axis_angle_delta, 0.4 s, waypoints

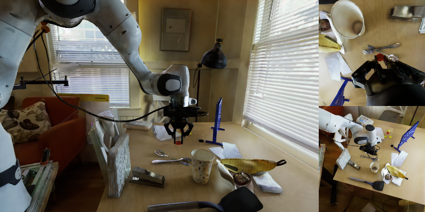R 625 75 106, 2 -3 -100, -86 51 -3, 29. Camera 271 -513 428, 39 90 -22, 92 -39 2

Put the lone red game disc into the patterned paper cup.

position: 1.9 -13.9 6.2; rotation: 0.76 0.56 0.32 2.0; gripper: 0.0
